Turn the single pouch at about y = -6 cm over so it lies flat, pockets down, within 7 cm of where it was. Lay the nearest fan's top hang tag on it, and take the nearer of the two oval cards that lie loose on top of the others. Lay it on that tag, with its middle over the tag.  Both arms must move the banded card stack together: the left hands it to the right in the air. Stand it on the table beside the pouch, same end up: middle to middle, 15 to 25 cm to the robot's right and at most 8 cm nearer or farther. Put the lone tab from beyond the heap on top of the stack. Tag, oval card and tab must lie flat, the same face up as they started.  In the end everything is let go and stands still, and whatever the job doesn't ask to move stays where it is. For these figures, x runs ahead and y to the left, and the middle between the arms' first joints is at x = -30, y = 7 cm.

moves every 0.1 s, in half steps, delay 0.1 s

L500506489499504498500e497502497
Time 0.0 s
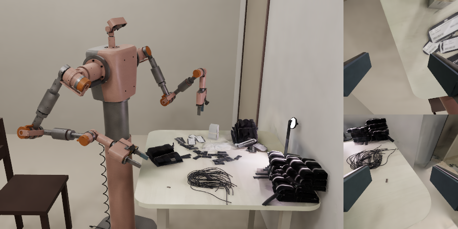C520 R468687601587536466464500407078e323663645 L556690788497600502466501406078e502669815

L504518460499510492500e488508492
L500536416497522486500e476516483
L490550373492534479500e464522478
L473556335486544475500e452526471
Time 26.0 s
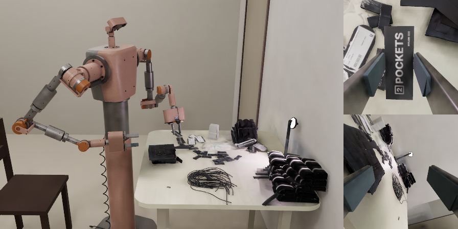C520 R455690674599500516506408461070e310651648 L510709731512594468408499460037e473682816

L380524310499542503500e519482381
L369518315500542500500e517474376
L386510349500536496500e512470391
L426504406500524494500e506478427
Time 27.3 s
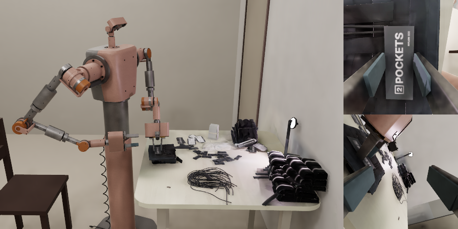C520 R455690674599500516506408461070e310651648 L482716690503594466400500492037e476677791

Le478506500
L497500499499500503523
L498500501499502503523
L500500500500500500509
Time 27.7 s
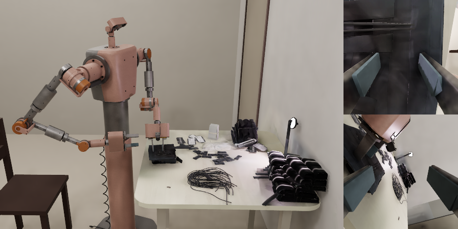C520 R455690674599500516506408461070e310651648 L483716691502594466400499492060e474678792

hold
hold
hold
L503470501
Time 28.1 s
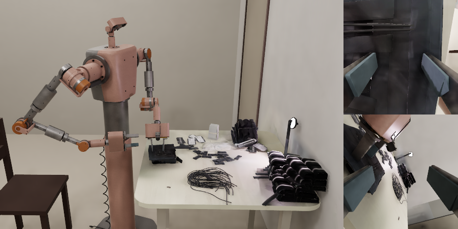C520 R455690674599500516506408461070e310651648 L483716691503594466400500492060e474677791

L504438505
L521416516
L537406531
L537422531
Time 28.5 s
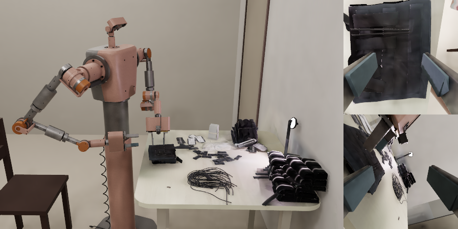C520 R455690674599500516506408461070e310651648 L486702695502594466400500492060e477676789

L530440523
L517468511
L507488502
hold
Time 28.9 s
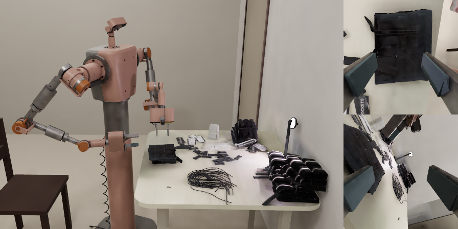C520 R455690674599500516506408461070e310651648 L490694697502594466400500492060e480674788

hold
L509512507501502502500e504502511
L539540528501506504500e518508540
L579572555502510506500e532514578
L618588583500510506500e544512609
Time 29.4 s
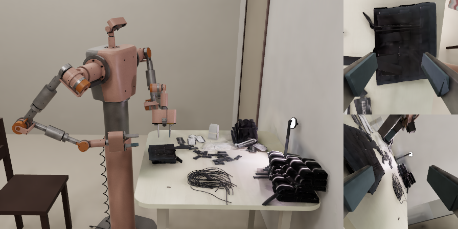C520 R455690674599500516506408461070e310651648 L497701702498594466400497498060e484675796

L646586607495506504500e549506629
L662570620492502501500e547496634
L659546619490500495500e540488622
L637522602491498493500e532484599
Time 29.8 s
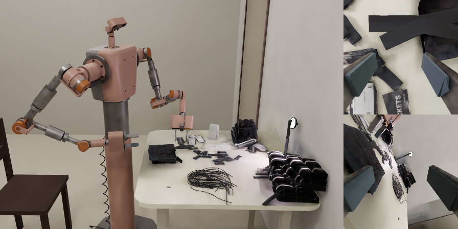C520 R455690674599500516506408461070e310651648 L530716726496592460400498504060e492675819

L590508568493496494500e520486563
L539502530e506494528
L507502508
hold
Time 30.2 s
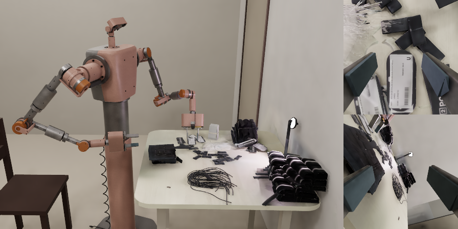C520 R455690674599500516506408461070e310651648 L539716732499591458400500502060e495674828

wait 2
L500502500
L499504498
L499504498
L500506500
L498506501
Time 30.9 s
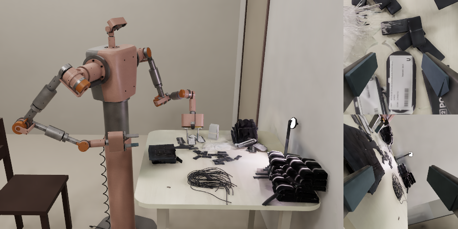C520 R455690674599500516506408461070e310651648 L538717732499590457400500502060e495674828

L498506501
L500506500
L500506500
L498506501
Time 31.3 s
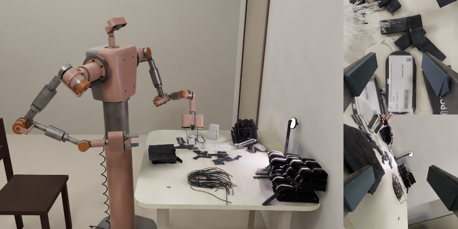C520 R455690674599500516506408461070e310651648 L538718732499590457400500502060e494674828

L498506501
L500506500
L500506500
L499504498
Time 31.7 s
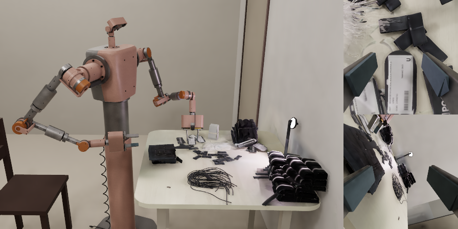C520 R455690674599500516506408461070e310651648 L538719732499591458400500502060e494674828

L497506499
L498506501
L498506501
L500506500
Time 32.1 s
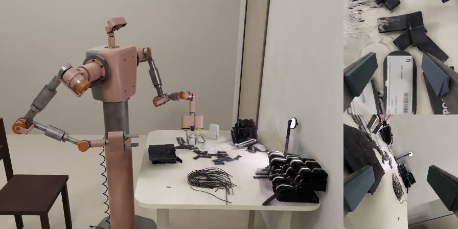C520 R455690674599500516506408461070e310651648 L538720732499590457400500502060e494674828

L500506500
L500506500
L498506501
L498504501
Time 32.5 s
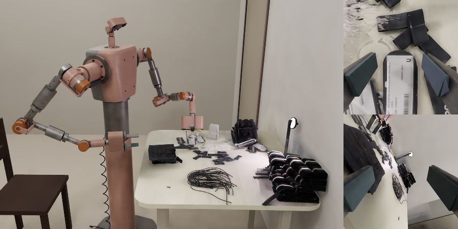C520 R455690674599500516506408461070e310651648 L538721732499590457400500502060e493674828

L499504498
L500506500
L500506500
L500506500
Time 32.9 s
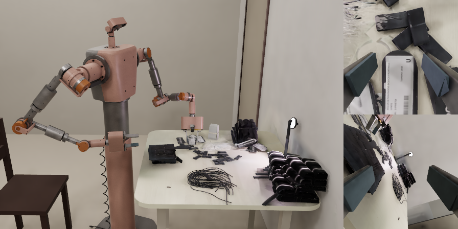C520 R455690674599500516506408461070e310651648 L538722731499590457400500502060e493675828

L500506500
L498506501
L498506501
L500506500
